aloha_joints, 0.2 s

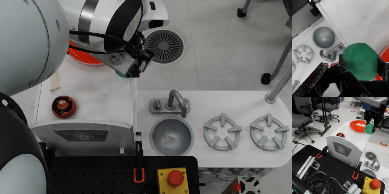R joints 43 13 -53 -129 15 134 12, 519 -84 84, -2 2 -100, 53 85 1, 54. Camera 91 -146 808, 43 1 -90, 3 -100 0
[0.749, 0.227, -0.924, -2.256, 0.265, 2.346, 0.202, 0.62]

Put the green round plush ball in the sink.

[0.572, 0.282, -0.925, -2.208, 0.375, 2.315, -0.001, 0.16]
